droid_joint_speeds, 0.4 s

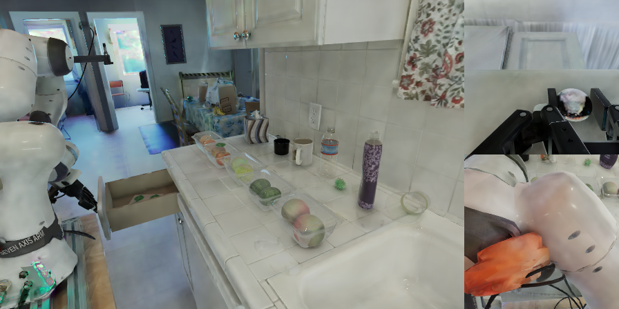R joints 69 42 10 -126 -78 145 157, 133 461 -133, 46 -5 -89, 10 99 0, 36. Camera 166 -698 489, 46 80 -38, 85 -52 -6

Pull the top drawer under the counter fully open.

[0.04, -0.01, -0.04, 0.00, 0.00, 0.02, 0.02, 0.23]
